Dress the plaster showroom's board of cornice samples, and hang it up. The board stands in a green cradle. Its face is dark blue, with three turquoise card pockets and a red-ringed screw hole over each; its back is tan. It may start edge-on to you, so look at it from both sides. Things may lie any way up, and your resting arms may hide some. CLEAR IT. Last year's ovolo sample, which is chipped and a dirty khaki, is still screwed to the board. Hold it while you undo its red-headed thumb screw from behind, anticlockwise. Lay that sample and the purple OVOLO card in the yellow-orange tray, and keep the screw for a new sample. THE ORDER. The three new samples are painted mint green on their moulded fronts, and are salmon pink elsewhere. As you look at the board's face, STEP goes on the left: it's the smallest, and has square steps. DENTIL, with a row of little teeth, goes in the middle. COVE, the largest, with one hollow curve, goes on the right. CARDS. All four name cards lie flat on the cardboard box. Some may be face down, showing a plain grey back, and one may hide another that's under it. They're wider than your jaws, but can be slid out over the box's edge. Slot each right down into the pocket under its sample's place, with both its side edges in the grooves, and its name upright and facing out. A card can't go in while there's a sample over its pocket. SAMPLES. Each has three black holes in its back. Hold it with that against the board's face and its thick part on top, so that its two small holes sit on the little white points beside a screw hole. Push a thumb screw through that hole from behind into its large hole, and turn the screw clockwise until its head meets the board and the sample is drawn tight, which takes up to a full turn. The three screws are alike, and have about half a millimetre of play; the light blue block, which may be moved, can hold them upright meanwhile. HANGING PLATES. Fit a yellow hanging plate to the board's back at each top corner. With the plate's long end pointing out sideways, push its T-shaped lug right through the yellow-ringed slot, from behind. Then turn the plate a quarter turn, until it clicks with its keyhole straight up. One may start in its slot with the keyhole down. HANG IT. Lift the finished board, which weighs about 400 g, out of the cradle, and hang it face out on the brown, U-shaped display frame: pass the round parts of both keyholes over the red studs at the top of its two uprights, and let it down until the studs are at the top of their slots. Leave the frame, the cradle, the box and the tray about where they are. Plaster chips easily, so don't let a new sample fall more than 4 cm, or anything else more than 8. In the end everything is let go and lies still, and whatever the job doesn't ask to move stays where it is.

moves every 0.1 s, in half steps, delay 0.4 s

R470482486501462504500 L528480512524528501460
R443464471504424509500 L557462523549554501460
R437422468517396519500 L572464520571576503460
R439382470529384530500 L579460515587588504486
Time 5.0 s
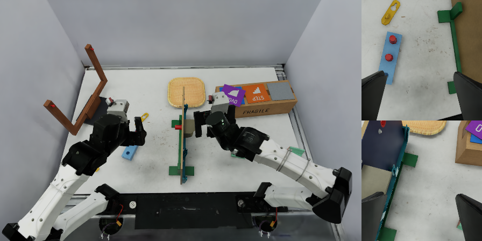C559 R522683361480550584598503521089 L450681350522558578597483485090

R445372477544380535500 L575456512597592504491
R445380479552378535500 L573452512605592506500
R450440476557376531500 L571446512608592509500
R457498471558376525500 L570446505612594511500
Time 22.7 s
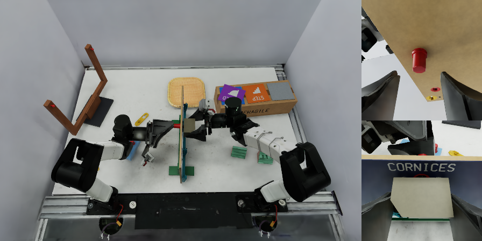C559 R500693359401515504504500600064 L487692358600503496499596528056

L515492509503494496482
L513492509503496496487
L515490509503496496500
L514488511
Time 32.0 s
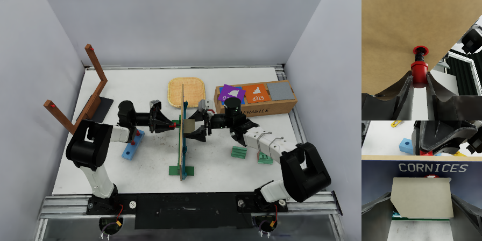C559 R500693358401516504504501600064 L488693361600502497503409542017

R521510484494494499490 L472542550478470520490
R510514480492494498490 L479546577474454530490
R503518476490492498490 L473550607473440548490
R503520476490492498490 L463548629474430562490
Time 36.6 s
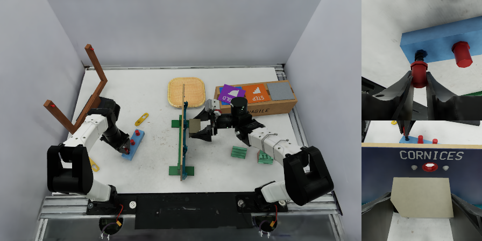C559 R506693359401515504504500600064 L432726347499600498558502581017

L502496500
hold
hold
hold
hold
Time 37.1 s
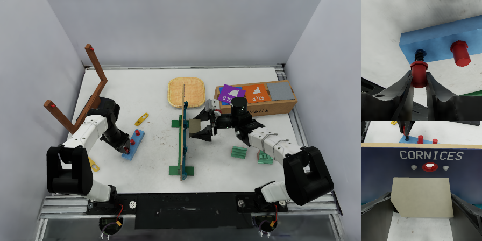C559 R506693359401515504504500600064 L432725347499600499558501581017

L502504500
L502508500
L504510501
L504512501
L502510502500484500490
L500510502500466500490
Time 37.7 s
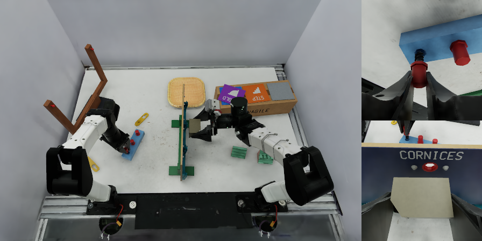C559 R506693359401515504504500600064 L432725347499600500558501581017

L500508502500452500490
L500506500500444500490
L500502502500440500490
L498502502500438500490
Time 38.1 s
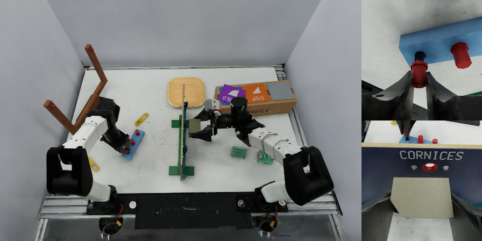C559 R506693359401515504504500600064 L432726347499600500557500582017

L496502501498436500490
L496502501498436500490
L496502501498436500490
L498502500498436500490
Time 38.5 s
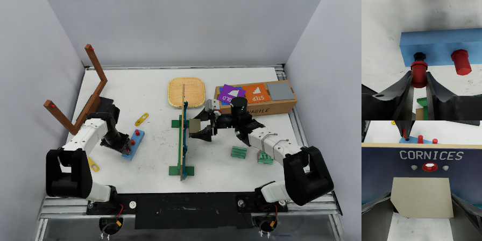C559 R506693359401515504504500600064 L433727347499600500537500593017

L496508499498450500490
L496514499498466500490
L496520499498480500490
L496518499498488500490
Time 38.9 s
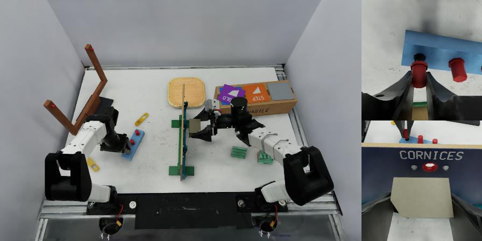C559 R506693359401515504504500600064 L433728346500600500511500599017

L496512499498492500490
L496506499498492500490
L496504499496494499490
L496504499496494499490
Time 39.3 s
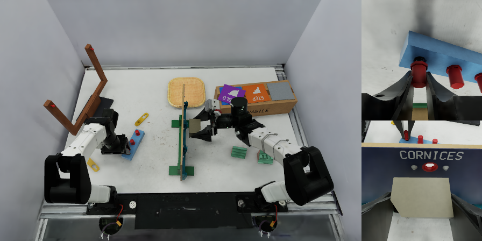C559 R506693359401515504504500600064 L433729346500600501497499600017

L498504500496494499490
L498504500
L498504498
hold
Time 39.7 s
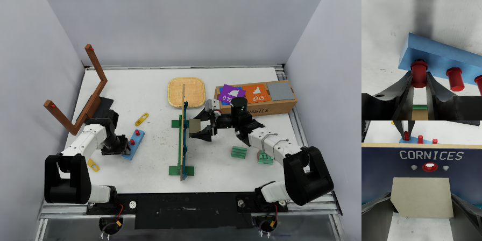C559 R506693359401515504504500600064 L433730346500600501495499600017

hold
hold
hold
R503486493489500496490 L498500500500500502517
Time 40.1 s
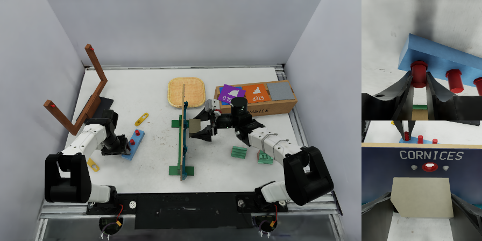C559 R506693359401515504504500600064 L433730346500600500493500600017

R507470483479500492490 L498500500500500502517
R507416487481500492490 L498500489496500501516
R503356496493500497490 L498500481491500502500
R492288521519502510490 L499482484491500502500
R487258534537506519490 L498464487494500501500
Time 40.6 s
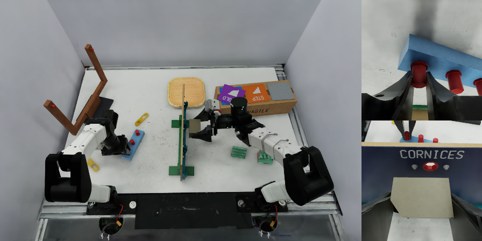C559 R506694358401517504504503600064 L433730346500600500493500600024

R476310561540510526490 L505446505502504498500
R466368583537514530490 L510432522511508496500
R463458589522512523490 L530424532529524487540
R462512590511512518490 L552416536543538478540
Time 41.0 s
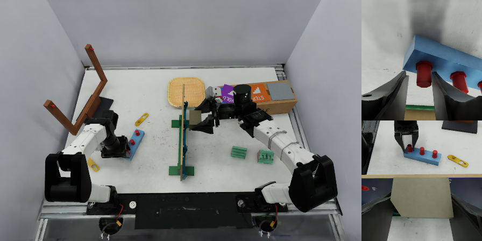C559 R505673360401516504504501600064 L433730344500600497492503600032

R473506558510508514490 L579394544563556467533
R485490528510506512490 L599370556581568461506
R492478509511504508490 L613352567594578457500
R493478503509502506490 L621340570602582456500
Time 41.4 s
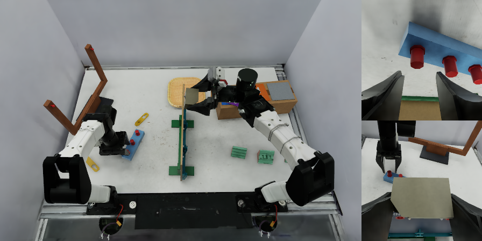C559 R501657370401504510509487599064 L433723347502600501494499600057

R494486501506502503490 L621334570606584457500
R494488501 L624328567608586458500
R494490501 L623320560612586456500
R496492499 L622310556615586455500
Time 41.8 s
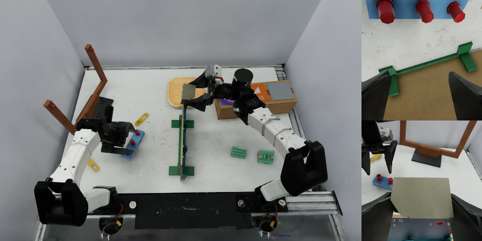C559 R500659375401500512512486598064 L442711351518595524513473595076

R498494500 L621306548619586456500
R500496500 L618302541620586456500
R500496500 L614318540611582460500
R500496500 L609334537605576463500
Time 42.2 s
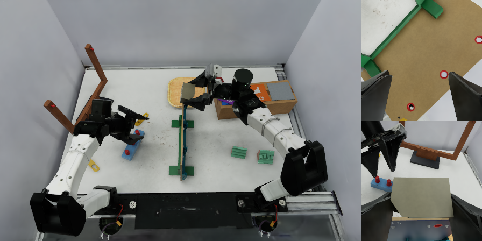C559 R499658375401499513513484598064 L458692360551570550532431565076

L601366527587562470500
L595394514570552477500
L568414497554536484500
R500496500 L541424489543524488500
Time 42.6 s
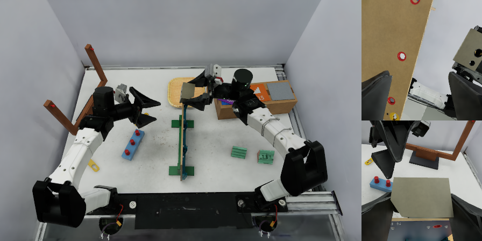C559 R499658376401498513513484598064 L473674370579536550529407521076

L521436486534516490500
L513442484528512491500
L513446484526512493500
L513448486526510493500
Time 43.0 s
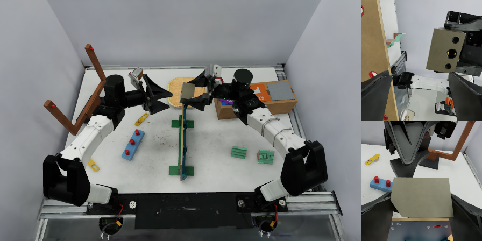C559 R499658376401498513513484598064 L485666375590519539523403496076

L512454488523510494500
R500496500 L510466490517508495500
L504480491511504498500
L501492496
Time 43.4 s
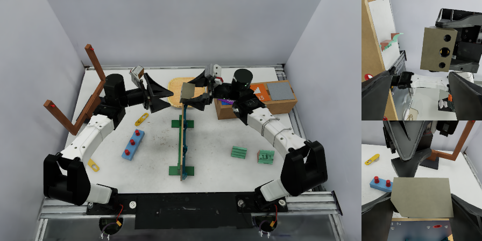C559 R499658376401498513513484598064 L486664375591516537521403491076

hold
hold
hold
hold
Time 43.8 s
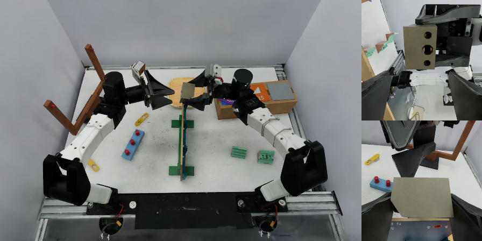C559 R499658376401498513513484598064 L487659374593511535518403482076

hold
L500504502
L500504502
L500504502
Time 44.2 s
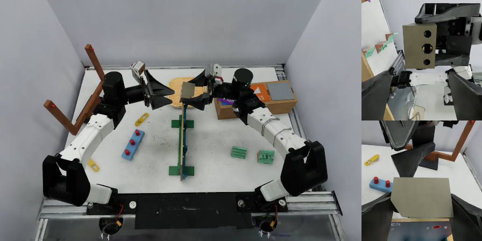C559 R499657376401498513513483598064 L487658373593510535517403481076

L500504502
L500504502
L500504502
hold
hold
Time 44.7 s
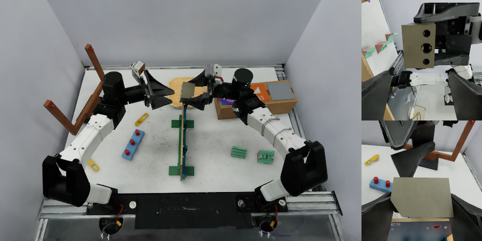C559 R499657376401498513513483598064 L487658373593510535517403481076

hold
hold
hold
L514502511
L529504520502500502500
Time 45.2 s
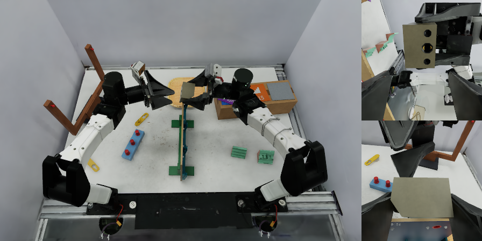C559 R499657376401498513513483598064 L487658373593511535518403482076

L528504522
L528510526
L524518525
L518516522
L521512520
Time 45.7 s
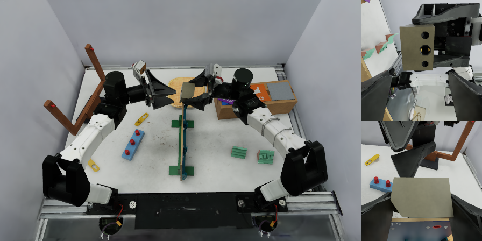C559 R499657376401498513513484598064 L489657373593510534518404480076

L521510520
L521508520
L521510518
L521508518
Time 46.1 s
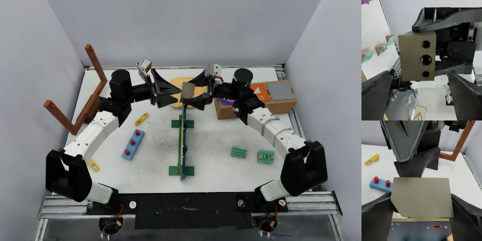C559 R499657376401498513513484598064 L493659375593511534519404481076

L521506518500500500500
L519504518
L513504517
L508506514
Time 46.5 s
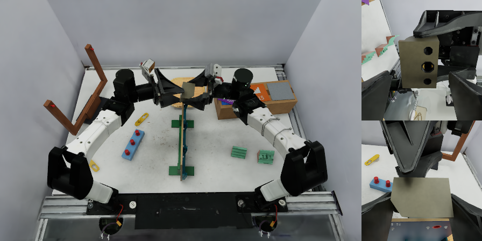C559 R499657376401498513513484598064 L496659376593512534519404481076

L504508513
L504506513
L504506511
L503502507
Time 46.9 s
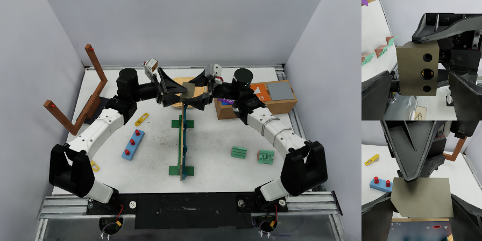C559 R499657376401498513513484598064 L498659376593512534520404481076

L500496502500500498460
L500492500502500498460
L500494500500500498460
L498504500498500500460
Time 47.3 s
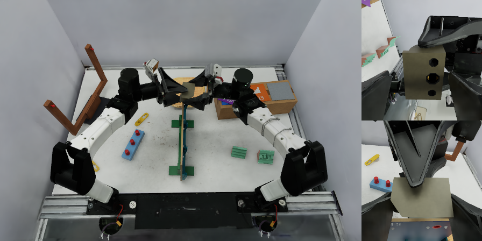C559 R499657376401498513513484598064 L498661378593513534520404482076

L498502500498500500460
L498502500498500500460
hold
hold
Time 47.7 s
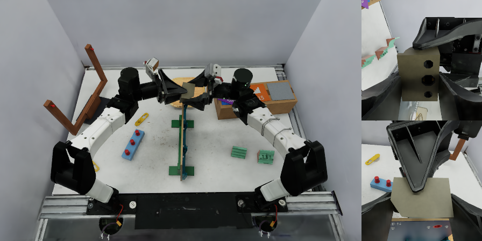C559 R499658376401499513513484598064 L499660378593512534519404480045

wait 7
R500498500502500500522
R500498500502500500522
R500498500502500500521
hold
R500506498
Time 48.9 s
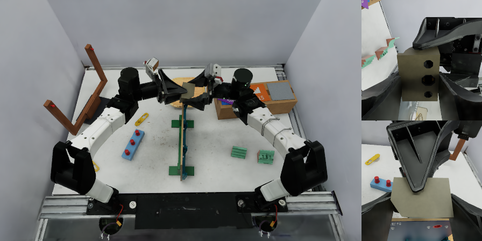C559 R499657376401499513513484598064 L499660378593512534519404480045

R500508498
R500506498
R500506492496496499500
R499506485496492499500
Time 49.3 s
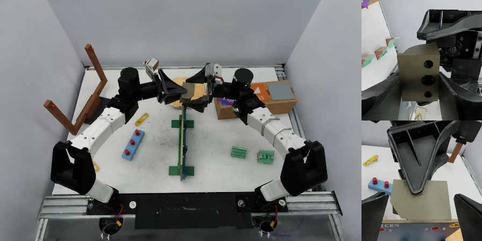C559 R499656376401497513513482597085 L499660378593512534519404481045

R523506484496492499500 L497516504499498506490
R550506483496494499500 L495528507496494509490
R574512496490506500500 L493532535500486520490
R590522507480516498500 L492534564503478529490
R589536503462534499505 L498518606509472538490
R586546496445548500505 L505496635516468542490
R608546476432570503500 L504490649521466549490
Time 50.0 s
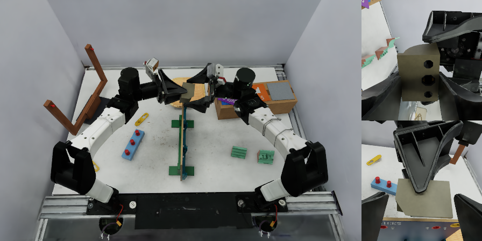C559 R502655375401497511512481597085 L499661378593513535520404482045

R634536471426588506500 L498500650520464555490
R651528466425602508500 L493506651523462559490
R663530470423610510500 L491506651527462562490
R661542470418610511500 L495508642536464556490
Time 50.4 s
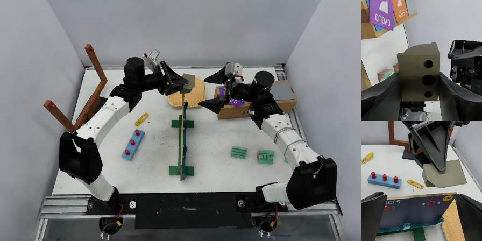C559 R516655374404498527527490596089 L499662395584525548536409483045

R664548472416612514500 L497508634542466547490
R665528467420612513500 L494560597531474541490
R665522458424612514500 L493598570522480533490
R662520450424612514500 L491634545511484529490
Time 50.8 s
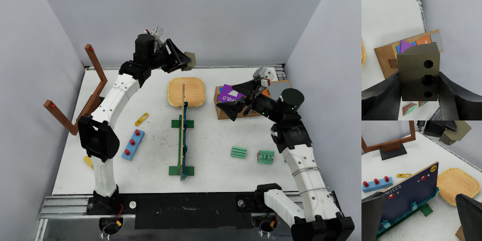C559 R536649365425503566565511575089 L500660421567534566560422480045

R662522443426612514500 L495646538508488524490
R658514451430608515500 L501614529509492518490
R655506456434604516500 L507588528512496512490
R634498473449586513500 L510546520511500508490
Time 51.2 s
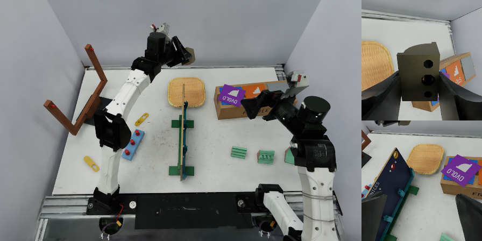C559 R559644359465522591591532527089 L499673435551539577575437481045

R609494484461570511500 L511512514511502504490
R567510489474544509500 L510488510512502502490
R537518489482528507500 L511478506512502500490
R520522490487516506500 L509482504510502502490
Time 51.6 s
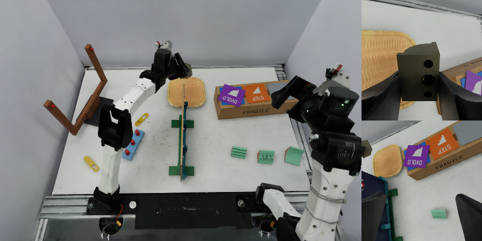C559 R581637353510543590588537472089 L498695437543546577582444488045

R512516492491510502500 L510484502510502502490
R513510496496510501500 L508488502508502502490
R512506502498508502500 L506490501506502501490
R512504502498508502500 L502494500
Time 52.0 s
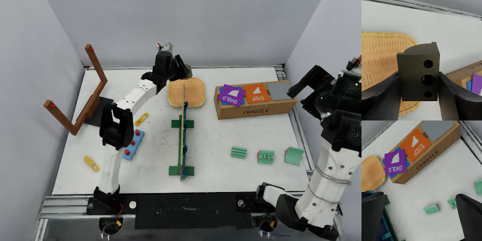C559 R591636353526554580579536450089 L498697439543545578582445487045

R507504503
R506504503
hold
hold
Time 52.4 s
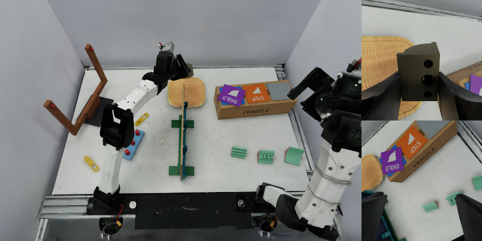C559 R591637352528556578578535447089 L499696439543543579583446484045

hold
L498496500
hold
L498496500
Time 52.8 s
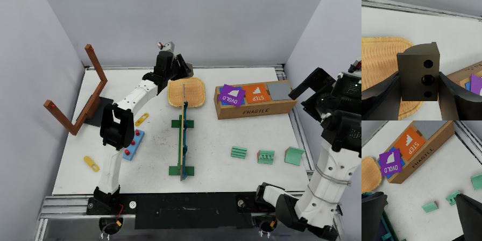C559 R592637351529556577576535446089 L499696439543543579583446484045

hold
L498496500
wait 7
R498508522503504494460 L523518498484510499490
R498518544504510491460 L545540498468520498490
R471552576498504489468 L558572507464524495490
R449586598489498492494 L562622506461526492490
R437602606485496491500 L548680493458522498490
R436606608483496491500 L540692493462518499490
R438606610484498489500 L527662489470512498490
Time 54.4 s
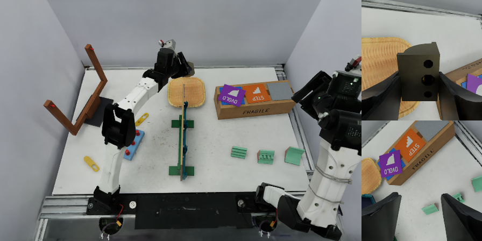C559 R591639354530556577577533446050 L502693441546543577582445482045

R436610608484496489500 L518622489480508496490
R434610601486496487500 L516572493491506494490
R434608597486494487500 L513552496495504493490
R433610595484494487500 L511554496495504495490
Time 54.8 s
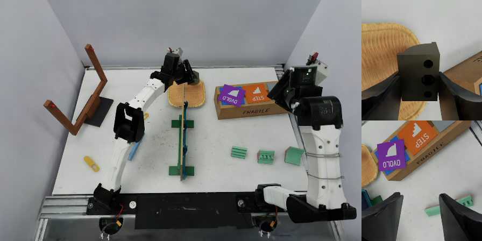C559 R579654369526563573583525450046 L508716442552556565580443484045

R433614595482492486500 L509562494493504497490
R432616591480492486500 L507560493493502497490
R432610589482492486500 L507554493492502498490
R440580578488494488500 L505550493492502498490
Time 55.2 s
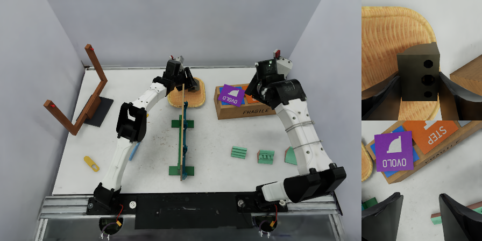C559 R568671385525570567587515453046 L509726441554558561580442485045

R450554570496494491500 L507542493492502498490
R470520541502498492500 L507542493492502498490
R486500520505500495500 L507542493492502498490
R497490506505502495500 L505540493492502498516
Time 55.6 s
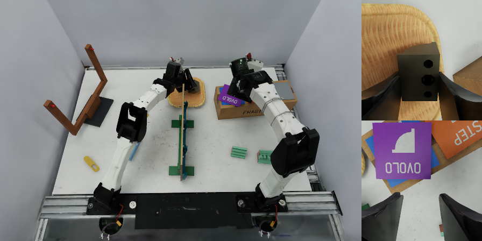C559 R557692398525578557590502457046 L509728441554558561580441485045

R498488502505502495500 L505528493494502499516
R498488502505502495500 L505512495496502499516
R498490500503500494500 L499516494
R498492500 L497518493495500503500
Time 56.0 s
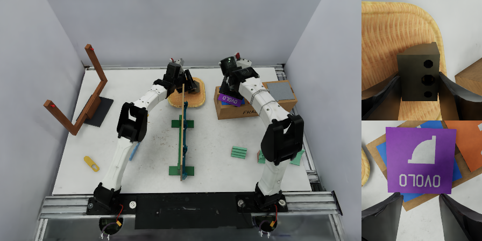C559 R552698405525579556591500459046 L509731441554558560579441486045

R498494500 L497518493495500503500
L497516493495500503500
L497516493
R501502496 L497516493
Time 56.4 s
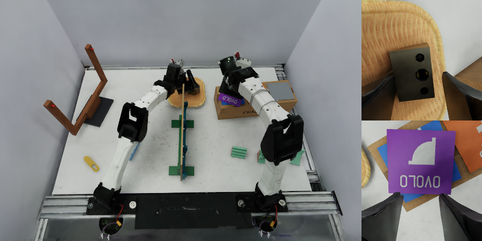C559 R552697405527578557591499459046 L510731441556557560578439485060

R501504496 L497516493
R501504496 L497516493
R501504496 L497516493
R501504496 L497514495
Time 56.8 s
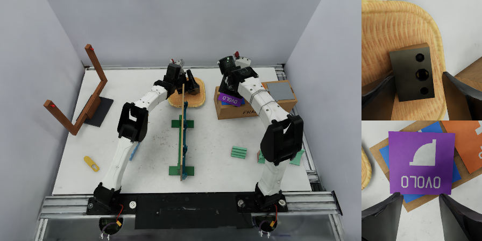C559 R552696406527577557591499459046 L510731441556557560578439485060

R501504496 L497514495
R501504496 L497514495
R501504496 L497514495
R501504496 L497514495
R501504496 L497514495
R501504496 L497514495
R501504496 L497514495
R501504496 L497514495
R501504496 L497514495
R501504496 L497514495
L497514495
L497514495
L497514495
L497514495
L497514495
L497514495
L497514495
R498504510500502492471 L497514495
R494510519498504481471 L497514495
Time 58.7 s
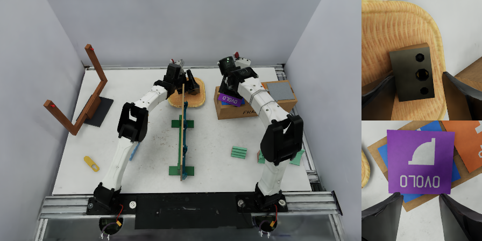C559 R552697405528577557591498459046 L510731441556557560578439485060

R475518544495504471479 L497514495
R456524571497502465500 L497514495
R434528601506500471500 L497514495
R426528612515500476500 L497514495
R455534577512502482500 L497514495
